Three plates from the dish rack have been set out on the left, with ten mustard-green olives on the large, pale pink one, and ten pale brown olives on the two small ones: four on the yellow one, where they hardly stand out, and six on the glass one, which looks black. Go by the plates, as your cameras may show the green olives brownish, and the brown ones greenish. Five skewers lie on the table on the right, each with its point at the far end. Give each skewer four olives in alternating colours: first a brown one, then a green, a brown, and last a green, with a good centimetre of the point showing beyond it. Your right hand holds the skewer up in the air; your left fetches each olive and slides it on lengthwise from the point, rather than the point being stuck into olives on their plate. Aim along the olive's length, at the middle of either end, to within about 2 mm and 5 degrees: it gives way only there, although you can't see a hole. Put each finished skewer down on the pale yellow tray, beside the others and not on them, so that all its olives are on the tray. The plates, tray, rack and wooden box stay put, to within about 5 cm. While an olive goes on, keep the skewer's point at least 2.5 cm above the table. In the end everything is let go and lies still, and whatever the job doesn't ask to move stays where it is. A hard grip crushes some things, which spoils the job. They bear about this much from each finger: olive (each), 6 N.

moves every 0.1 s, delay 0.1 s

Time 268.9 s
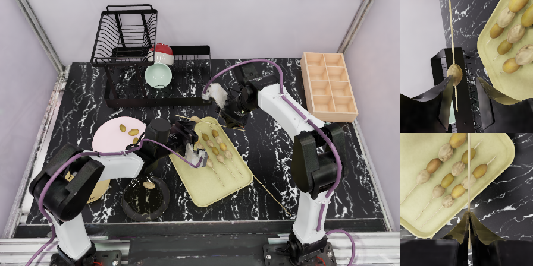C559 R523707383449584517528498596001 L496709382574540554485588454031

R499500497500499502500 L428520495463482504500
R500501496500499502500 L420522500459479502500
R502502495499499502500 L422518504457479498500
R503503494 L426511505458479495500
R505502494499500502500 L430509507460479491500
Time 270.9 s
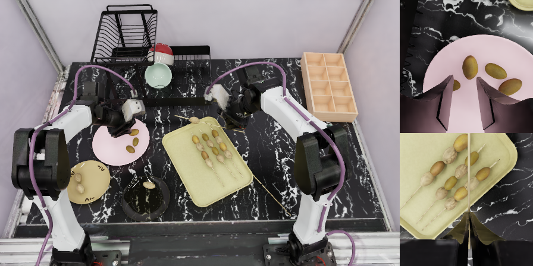C559 R523707381445582516527499596001 L440723395555576535535518408031

hold
hold
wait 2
L499502501
L499502502502500500500
L498505502
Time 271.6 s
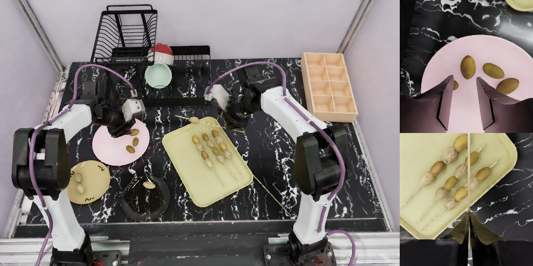C559 R523707381445582516527499596001 L440723394555576534535516408031

L498507502
L498511501
L498515500
L498517499
L498518499
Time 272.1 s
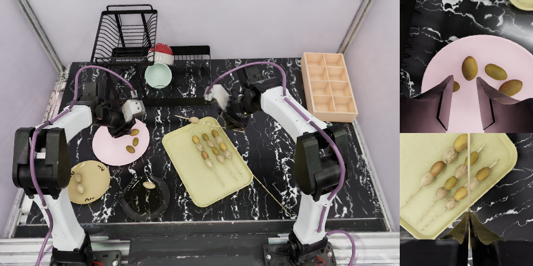C559 R523707381445582516527499596001 L440725395555576535535517408031

L498517499
L499517499
L499515499
L499513499
L499510499
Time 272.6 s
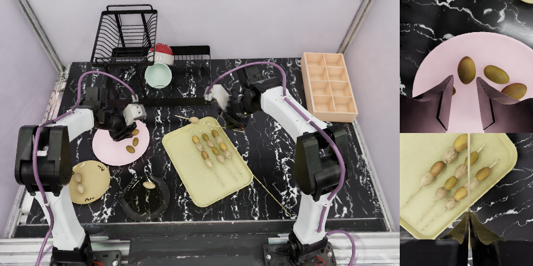C559 R523707381445582516527499596001 L439730394555576535535516408031

L499507499
L499506499
L499505498
L499506497
L499505498
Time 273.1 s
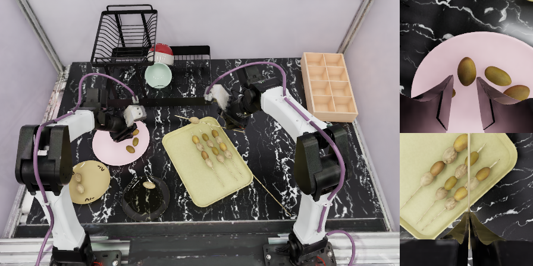C559 R523707381445582516527499596001 L439731395555576535535517408031

L500501500500501500495
L500499501500501500495
L500500501500501500495
L500499501500500500495
L500499501500500500495
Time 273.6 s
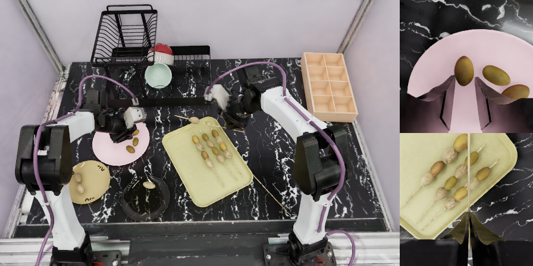C559 R523707382445582516527499596001 L439732394556575535534518408026

L500499501500500501495
hold
hold
hold
hold
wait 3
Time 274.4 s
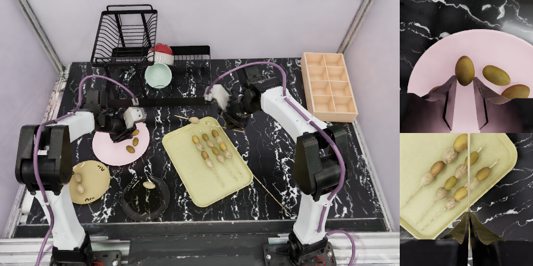C559 R523707382445582516527499596001 L439732394556575535534518408022

hold
hold
L499499499499500500495
L499499497498499500508
L499495496
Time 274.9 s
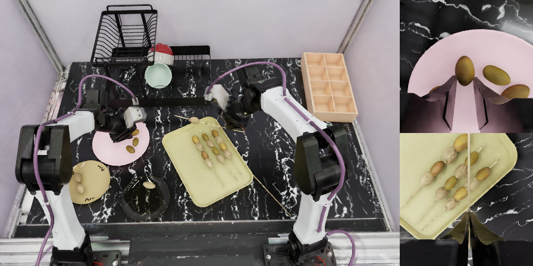C559 R523707382445582516527499596001 L439732394556576534534517408022

L500491496498500501500
L500479503503501502500
L500468511509503502500
L507457519520508504500
L514448523529513506500
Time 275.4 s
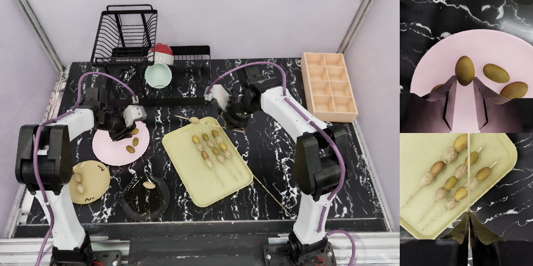C559 R523707382445582516527499596001 L439730394555576534533517407022

L529441524541520506500
L541440523549526506500
L548449514552530505500
L551453511554531503500
L550458508551530499500
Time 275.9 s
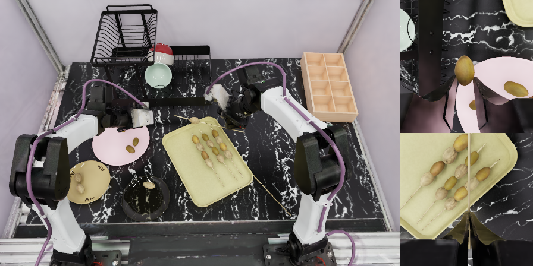C559 R523707382445582516527499596001 L450716399561563548507556417022

L548459505549529496500
L542463503541524495500
L538470500534520494500
L532480496524515495500
L526491493516511496500
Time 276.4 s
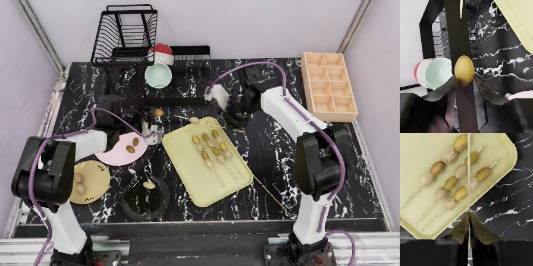C559 R523707382445582516527499596001 L465709400576540551489586450022

L519496492510508497500
L513496492507506497500
L509497493505504497500
L506499493503503498500
L505500493502503498500
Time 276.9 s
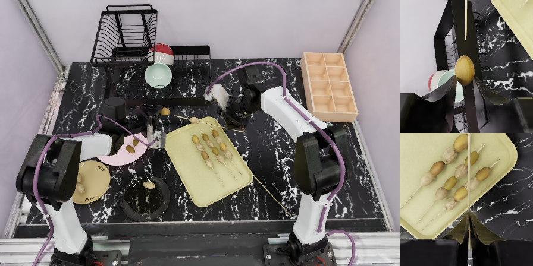C559 R523707382445582516527499596001 L470707400580534550487590459022

L505501493502503498500
L504501493501503498500
L504501493501503498500
L504501494
L503500496
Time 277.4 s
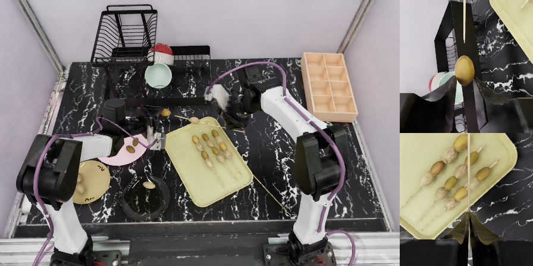C559 R523707382445582516527499596001 L470708399581533548487591460022

L502499498
hold
hold
hold
hold
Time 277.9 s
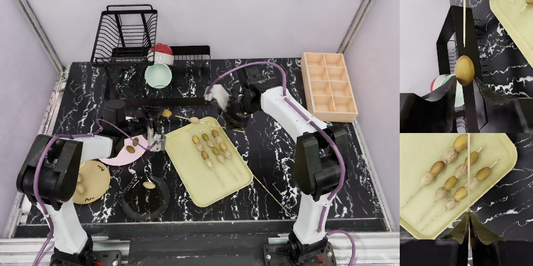C559 R523707382445582516527499596001 L471707398582531547487591461022

hold
L502501499
L504500498
L506500497500501500500
L507499497
L504499499
hold
L500499501
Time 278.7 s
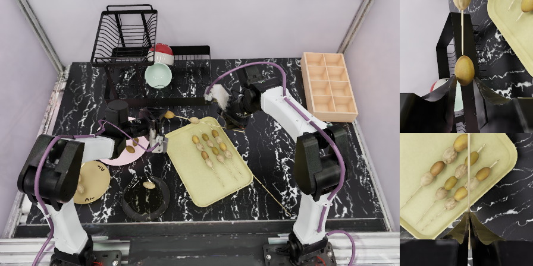C559 R523707382445582516527499596001 L473708396583531546487591462022

L498499502
L498499502
L499499502
L499499502
L498499502
L498499502
L499499502
L499499501
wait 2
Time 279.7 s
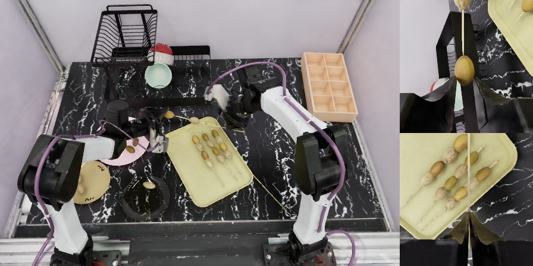C559 R523707382445582516527499596001 L473708397583531546487591461022

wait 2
L503499499500501500500
L507499497500502500500
L508498497
L509498497
L507498499501499501500
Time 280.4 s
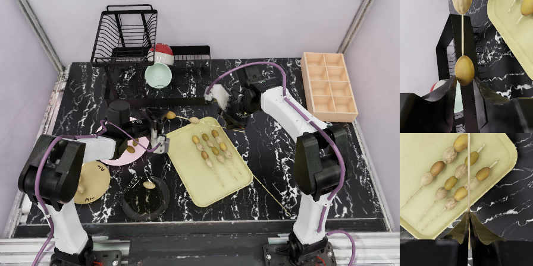C559 R523707382445582516527499596001 L475708396583532546486591461022

L506498500501497501500
L509497498501497501500
L511497496
L508497496
L504496498
